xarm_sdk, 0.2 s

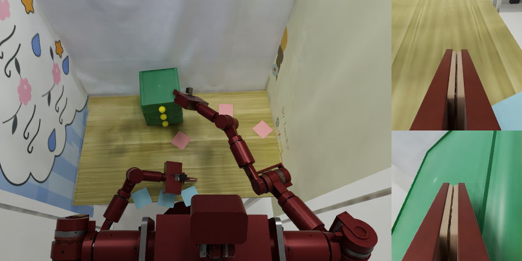R 651 128 232, 66 68 -31, 30 -62 -73, 0. L 292 44 50, 0 -93 -37, -100 1 -3, 0. Camera -1 53 1313, 40 -1 -92, 0 -100 1
right.set_servo_cartesian([651.1, 128.1, 232.1, -113.1, -37.6, -29.3])
right.set_gripper_position(0)
left.set_servo_cartesian([291.5, 44.4, 50.3, -175.4, -68.3, -94.8])
left.set_gripper_position(0)

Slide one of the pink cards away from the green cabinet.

right.set_servo_cartesian([651.0, 128.0, 232.1, -113.0, -37.5, -29.4])
left.set_servo_cartesian([359.9, 49.9, 41.2, -182.1, -68.9, -81.5])
